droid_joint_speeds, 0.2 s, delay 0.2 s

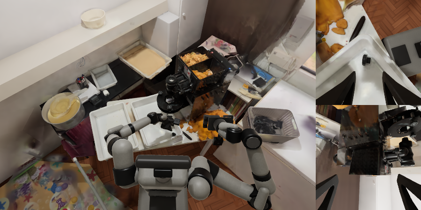R joints 49 77 126 -137 16 -68 -81, 279 -258 561, 77 -3 -63, 2 100 -2, 89. L joints -33 24 -59 -91 -12 23 -59, 407 -61 156, -14 -47 -87, -95 30 -1, 40. Camera -146 0 1324, 54 4 -84, 3 -100 -2

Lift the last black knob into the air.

[0.00, 0.00, 0.00, 0.00, 0.00, 0.00, 0.00, 0.01, 0.12, -0.31, 0.04, 0.55, -0.26, -0.33, 0.07, 0.56]
